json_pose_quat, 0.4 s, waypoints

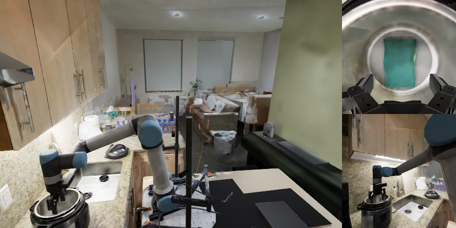R 544 169 337, 0 0 -100, 1 100 0, 80. Camera 91 998 1042, -14 -95 -28, -99 15 0
{"arm": {"position": [0.544, 0.169, 0.337], "rotation": [0.000, 0.004, 1.000, 0.000], "gripper": 0.080}}

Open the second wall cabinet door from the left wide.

{"arm": {"position": [0.498, 0.098, 0.452], "rotation": [0.098, 0.004, 0.995, 0.000]}}
